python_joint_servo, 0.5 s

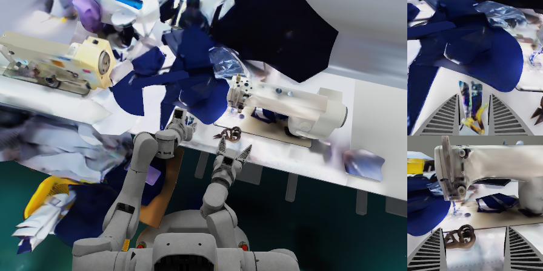R joints -77 6 -27 -139 1 -44 -46, 498 -177 100, 85 -32 -41, -35 -94 0, 103. L joints 31 3 17 -107 -63 79 55, 613 20 44, 62 -20 -76, -22 -97 7, 52. Camera -47 -30 1289, 44 -1 -90, 0 -100 1
right.servo_j([-1.343, 0.103, -0.464, -2.424, 0.013, -0.770, -0.799])
right.gripper.move(0.103)
left.servo_j([0.535, 0.045, 0.294, -1.872, -1.099, 1.384, 0.954])
left.gripper.move(0.052)

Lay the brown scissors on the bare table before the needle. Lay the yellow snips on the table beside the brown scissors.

right.gripper.move(0.105)
left.servo_j([0.518, 0.108, 0.382, -1.808, -1.069, 1.286, 0.854])
left.gripper.move(0.048)
